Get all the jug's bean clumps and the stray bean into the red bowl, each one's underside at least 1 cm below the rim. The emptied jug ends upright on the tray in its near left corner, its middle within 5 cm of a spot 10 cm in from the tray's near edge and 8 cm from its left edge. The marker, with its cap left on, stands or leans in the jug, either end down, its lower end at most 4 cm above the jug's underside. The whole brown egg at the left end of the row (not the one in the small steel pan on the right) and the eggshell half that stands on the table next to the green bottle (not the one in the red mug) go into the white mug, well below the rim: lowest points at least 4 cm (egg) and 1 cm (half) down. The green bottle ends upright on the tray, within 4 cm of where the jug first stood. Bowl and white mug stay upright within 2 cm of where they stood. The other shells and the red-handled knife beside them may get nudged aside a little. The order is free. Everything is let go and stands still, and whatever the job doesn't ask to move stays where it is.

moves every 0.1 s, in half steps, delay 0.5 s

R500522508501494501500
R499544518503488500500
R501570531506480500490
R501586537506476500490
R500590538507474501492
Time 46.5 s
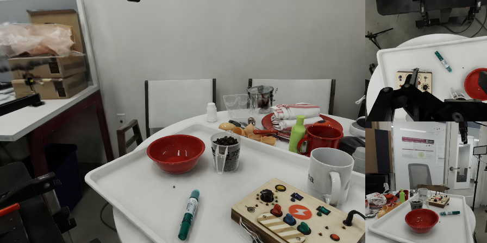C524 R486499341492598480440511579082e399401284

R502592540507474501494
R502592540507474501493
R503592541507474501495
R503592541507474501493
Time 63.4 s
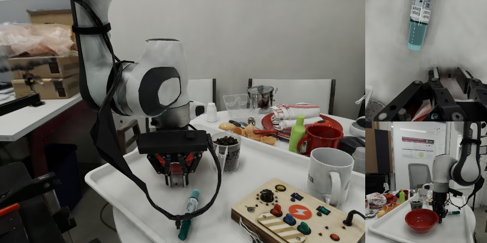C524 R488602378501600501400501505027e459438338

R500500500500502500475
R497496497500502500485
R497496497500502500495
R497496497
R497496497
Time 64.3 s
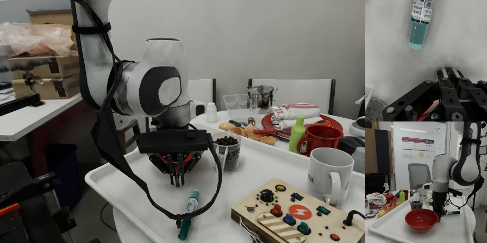C524 R489601378501600501400501505004e459438338

R496496499
R496496499
R496496499
R496496499
R496496499
R499496499
hold
R503496500
R503496500
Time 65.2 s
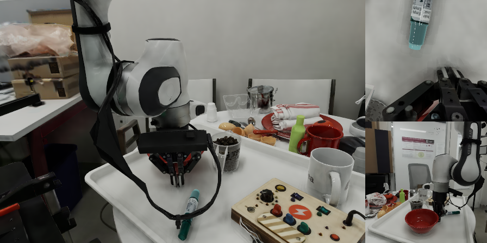C524 R489601378501600501400501505004e459438338

hold
hold
hold
hold
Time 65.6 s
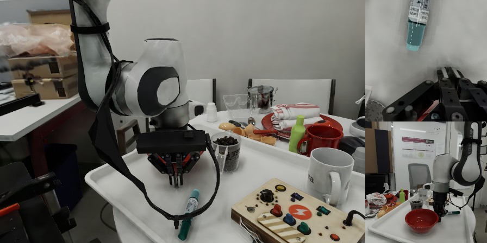C524 R488601378501600501400501505004e459438338

hold
R500474500
R500448500
R499404499499504501496
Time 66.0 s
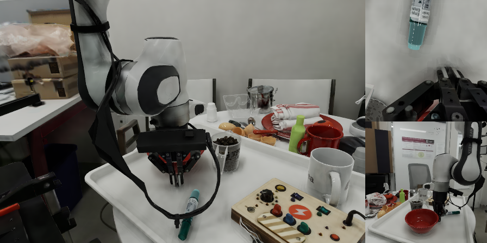C524 R488601378501600502400501505004e458436337

R496368499497508503496
R492360514497510506496
R491366527497512506496
R489418550499510504496
R489470568499510504496
R489512577499508504496
R494554574497508506496
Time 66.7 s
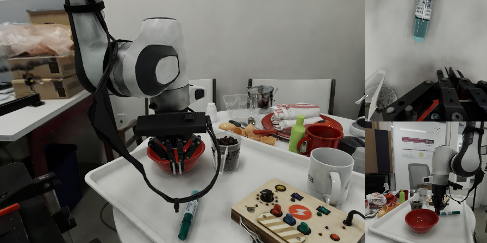C524 R489587380502600501400502508004e454428333

R498578567497508506496
R505590554497508506496
R510580539499506504496
R514572529500506503496
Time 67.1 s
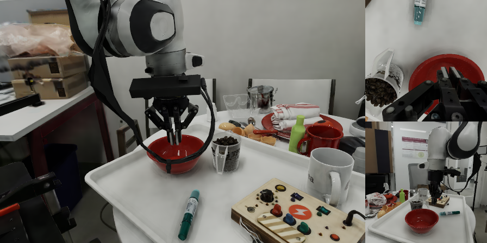C524 R488575387502600501401502512004e448421329

R515562525
R515554522
R512550519
R511546518
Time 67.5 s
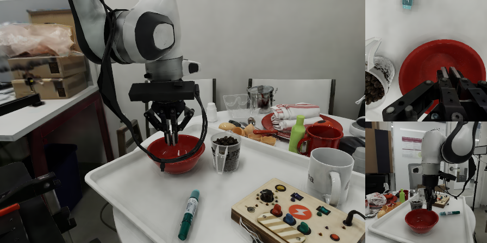C524 R486584394500600499401500515004e450427335

R509544519
R509542519
R511540518
R509538517
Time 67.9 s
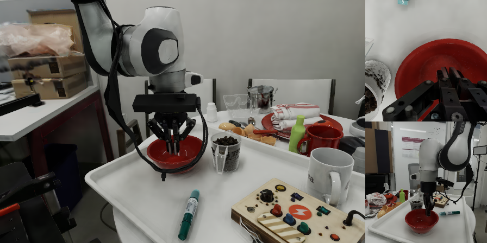C524 R486589395499600499401499516004e453432338

R509532517501502499515
R509528517501502499515
R509524517501502499514
R509522517503502500505
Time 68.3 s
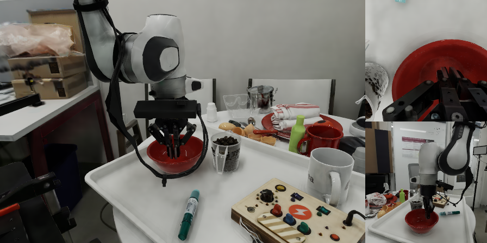C524 R486592395499600499401499516004e454434339

R509520514
R509520514
R509520511
R506516508
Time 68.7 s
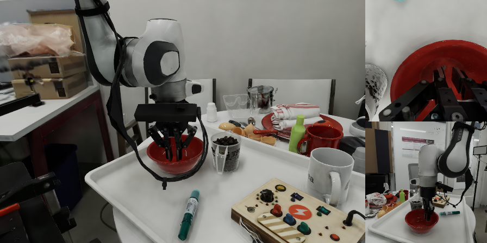C524 R486593395499600499401500517019e454435340

R503510506
hold
hold
R499494499
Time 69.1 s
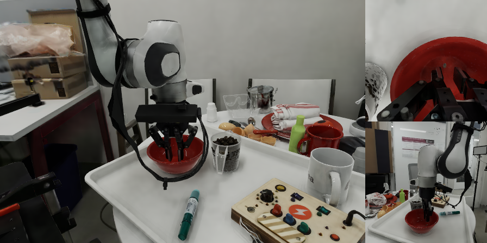C524 R487595397500600500401500517019e455437341

R497494497
R497494497
R497494497
R497494497
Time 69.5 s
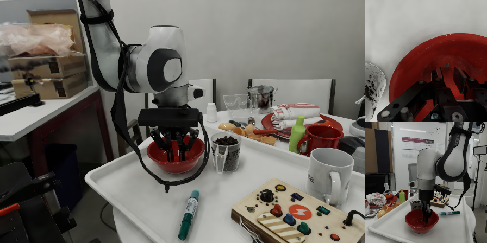C524 R488597397500600500402500517019e455439342

R497494497
R497494497
R497494497
R497494497
R497494497
R496496496
R496498496
R498498496
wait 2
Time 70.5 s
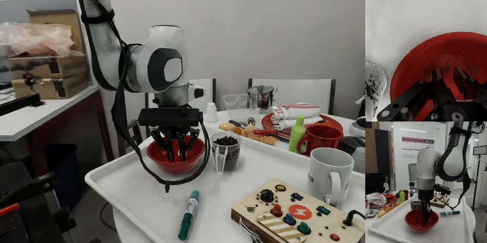C524 R488596398500600500402499518019e455438342

hold
hold
R500480500
R500456500501500499500
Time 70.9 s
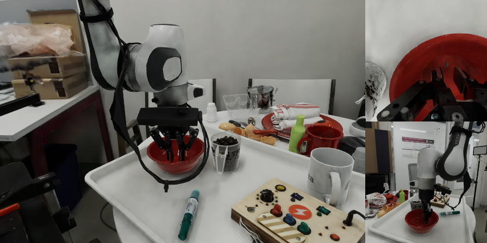C524 R488596397499600500402499518019e455437341

R504428498507502498507
R507406493514504497507
R534402469520506496512
R559404448525508493507
R574426435525508493513
R578446430522506493507
R570460439520506494506
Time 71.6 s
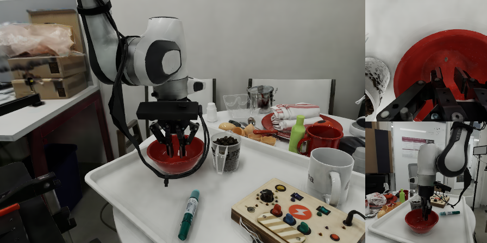C524 R489587398501600505402500519026e455432335

R567468451520504494506
R565472459521504495506
R558476467518504495500
R554480471517504497500
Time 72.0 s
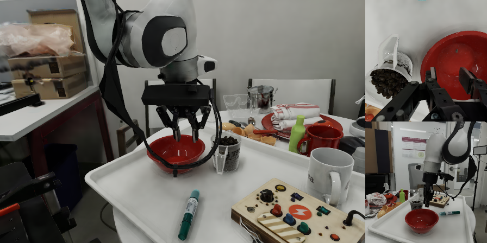C524 R499576390504599515403500524040e456425325

R547486478514504497500
R536492487514502497500
R526508502511502497500
R515522514510500498500
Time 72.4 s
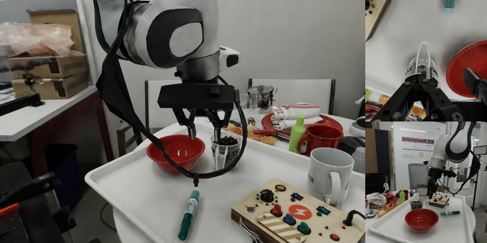C524 R509572382507597524404500527046e460423313

R508530521507500498500
R507534525506500500500
R509532522
R514526521
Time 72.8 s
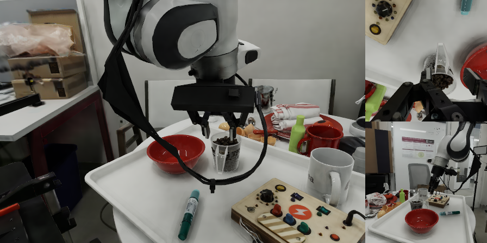C524 R516569377509595529404500529046e463423306

R516520521
R518516519
R516514518
R515520519
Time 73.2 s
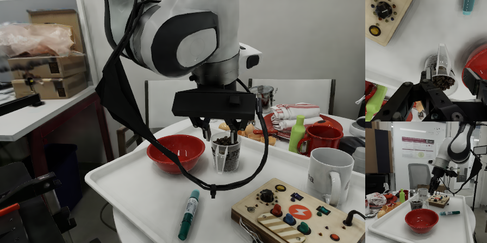C524 R515572377509595531404499529046e465425305

R516526521
R514528521
R512524517
R512518514
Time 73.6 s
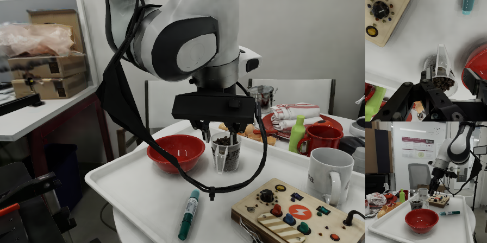C524 R515572378509595531404499529046e466426306

R513514509
R512510508
R509508508
R506506505
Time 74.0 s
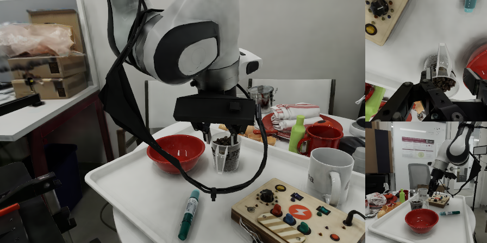C524 R516574379509594532404499529046e467427307

R503504503
hold
hold
hold
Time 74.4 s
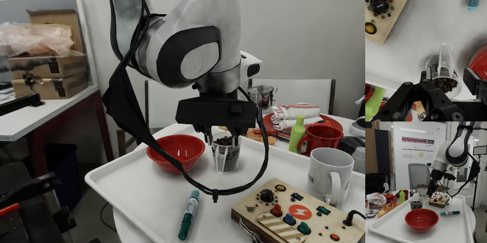C524 R517575380509594532404500529046e468429308

hold
hold
R494512503501502499500
R490524507501504499500
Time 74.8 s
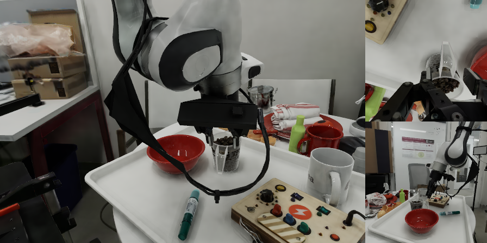C524 R517576380510594532404500529046e469430308

R486532509
R488536510
R493532510
R500526508
R505522510501506501500
R505520510
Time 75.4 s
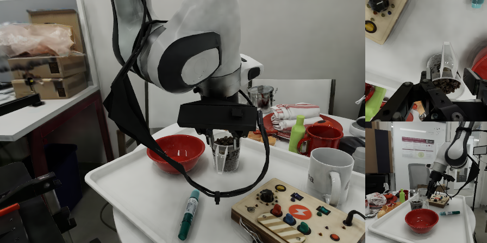C524 R517578381511594532404501529046e469431310

R505520510
R503520511
R503514508
R502508507
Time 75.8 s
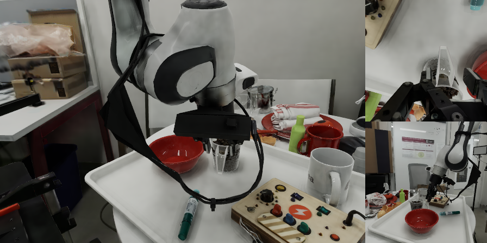C524 R516582382511594532404501530046e471434312

R500504506
R500502503
R500502503500504503460
R500502503500504503460
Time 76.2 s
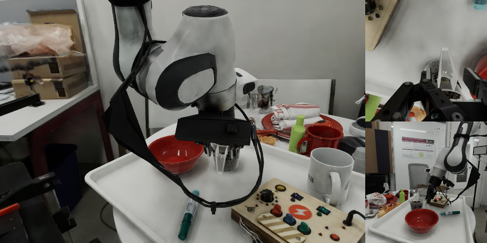C524 R516585383511594532405501530046e472436314

R499502504500504503460
R497502503500502503466
R497502503499500501473
R497502500499500501474
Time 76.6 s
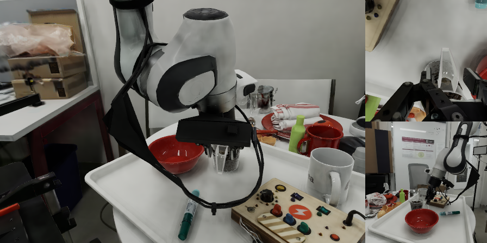C524 R516585383511594533405501530044e472436314

R497502500499500501474
hold
hold
hold
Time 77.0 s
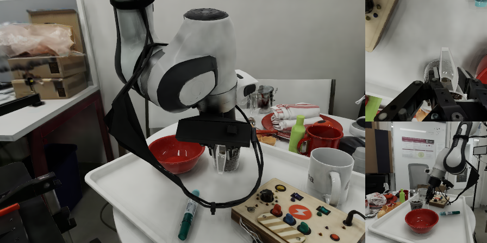C524 R517585383511594533405500532027e472436314

hold
hold
hold
hold
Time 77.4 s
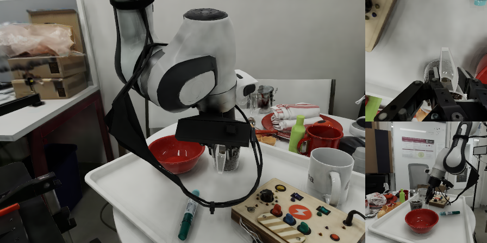C524 R517585384511594533405500532026e472436314

R497502497
R497502497
R497500497
R497500497
R497500497
R501476496
R504450496
R510406495
R514362494
R504338487497492497490
R488332475491486498490
R469364463482476499490
R457396455474464498490
R456426451470458497490
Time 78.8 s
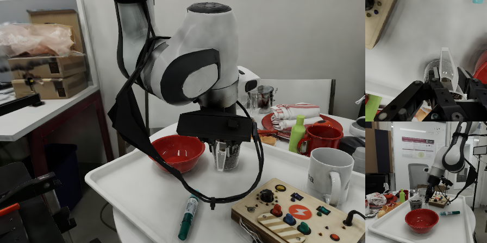C524 R518580385509594532405498532026e469432312

R460444452469454496490
R466456457469454496490
R470460462467454494490
R473466473464454494490
